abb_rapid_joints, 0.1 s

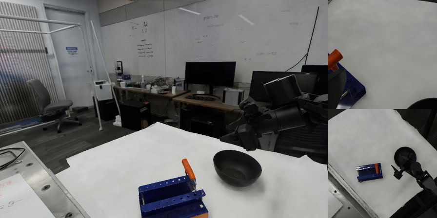R joints 5 88 62 -2 -10 -6, 461 66 230, 84 23 -48, 27 -96 1, 86. Camera 250 522 475, 71 -63 -32, -67 -74 -3
MoveAbsJ [4.5,88.3,61.5,-2.5,-9.7,-5.7], vmax, fine, tool0;
g_MoveTo 86.0;

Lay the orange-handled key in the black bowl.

MoveAbsJ [6.2,94.2,57.3,11.9,-13.3,-8.5], vmax, fine, tool0;
